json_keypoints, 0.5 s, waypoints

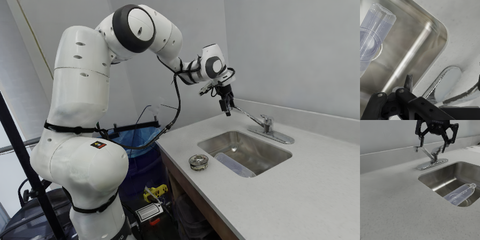R 678 241 131, 26 -2 -97, 83 52 21, 88. Camera 69 -427 430, 40 86 -32, 87 -47 -17
{"arm": {"points": [646.5, 242.7, 247.1, 633.4, 212.7, 119.7, 722.3, 268.7, 142.8]}}

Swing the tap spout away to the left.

{"arm": {"points": [657.6, 236.3, 238.1, 631.2, 224.1, 109.9, 730.6, 259.1, 131.2]}}
